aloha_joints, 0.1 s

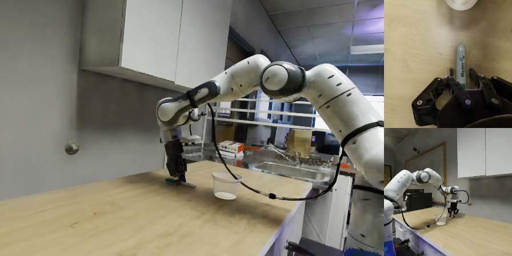R joints -1 39 -1 -81 -3 100 -12, 630 -37 15, -33 -5 -94, -18 98 1, 41. Camera 88 748 289, 55 -84 -5, -83 -55 10
[-0.017, 0.673, -0.023, -1.412, -0.058, 1.750, -0.206, 0.47]

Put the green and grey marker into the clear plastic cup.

[-0.016, 0.670, -0.026, -1.414, -0.060, 1.760, -0.196, 0.48]
